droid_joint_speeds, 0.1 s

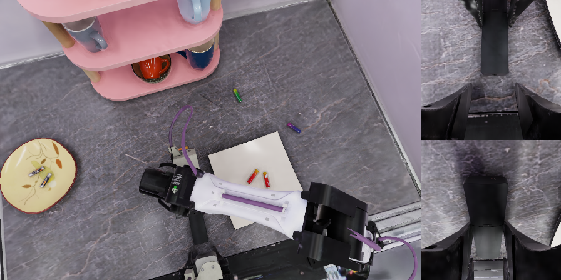R joints 58 123 92 -57 3 61, 187 43 16, 6 0 -100, -4 -100 0, 38. L joints -103 105 51 -56 -60 -112, 76 50 27, 88 -3 -47, -3 -100 -1, 55. Camera 155 13 746, 27 -8 -96, -26 -97 1

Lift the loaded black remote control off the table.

[0.00, 0.00, 0.00, 0.00, 0.01, 0.00, 1.00, 0.13, -0.47, -0.03, -0.14, 0.42, 0.01, 0.35]
